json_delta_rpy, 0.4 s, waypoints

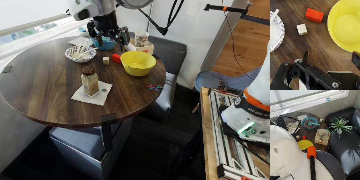R 604 54 139, 3 -43 -90, -100 -7 1, 88. Camera 365 513 371, 19 -73 -66, -93 -34 11

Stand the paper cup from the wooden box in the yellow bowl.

{"arm": {"position": {"x": -25.2, "y": -174.8, "z": -16.0}, "rotation": {"roll": -23.2, "pitch": -2.3, "yaw": 0.8}}}
